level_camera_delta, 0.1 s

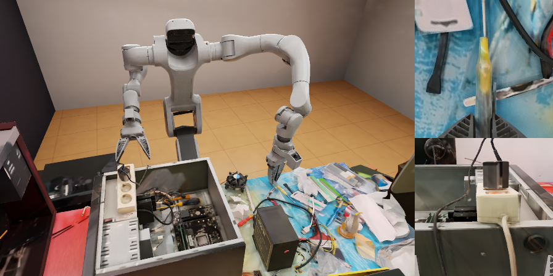R -306 712 889, 18 35 -92, -98 0 -20, 119. L 297 856 914, -3 100 6, -83 1 -56, 15. Base. Camera 896, 0 56 83, 100 0 0

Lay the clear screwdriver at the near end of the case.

R500500500 L493495509501499501485 B500500500
